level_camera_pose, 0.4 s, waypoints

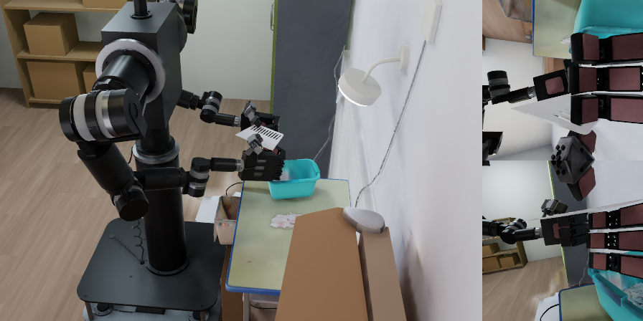R 87 1092 1714, 54 -54 64, 38 84 38, 45, tips -22 93 160, -30 136 163, -35 158 140, -32 179 115. L 89 1090 1811, 39 -78 -50, -59 -62 51, 0, tips -16 -101 155, -23 -89 113, -28 -107 89, -27 -125 64. Camera 1334, 0 56 83, 100 0 0
R522773678554446564538584538045t500500500i500500500m500500500r500500500 L522773703539422450441438551000t500500500i500500500m500500500r500500500

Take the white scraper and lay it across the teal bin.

R521773672554446564538584538044t501500500 L522773703539423450441438551000i500499500
